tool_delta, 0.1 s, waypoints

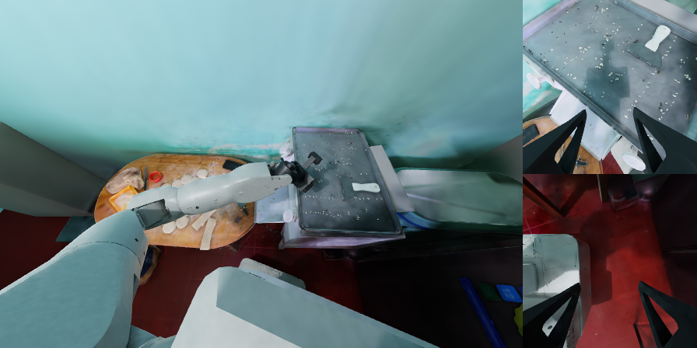R 398 1157 -240, 12 94 33, 94 0 -34, 89. L 181 570 335, 55 75 36, 57 -2 -82, 71. Base. Head 18 58. Camera 922, -1 85 53, 100 1 0

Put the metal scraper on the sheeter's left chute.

R499499500500500500499 L530528528494502507501 B500500500 E500501
